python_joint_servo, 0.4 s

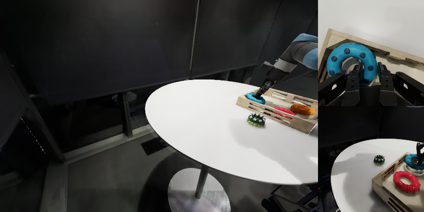R joints -223 -71 107 -133 -74 -61, 564 -253 58, 28 12 -95, 33 -94 -2, 28. Camera 278 551 364, 76 -43 -50, -50 -87 -2
arm.servo_j([-3.897, -1.243, 1.866, -2.318, -1.290, -1.071])
arm.gripper.move(0.028)

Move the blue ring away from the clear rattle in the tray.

arm.servo_j([-3.885, -1.264, 1.749, -2.125, -1.396, -1.135])
arm.gripper.move(0.000)
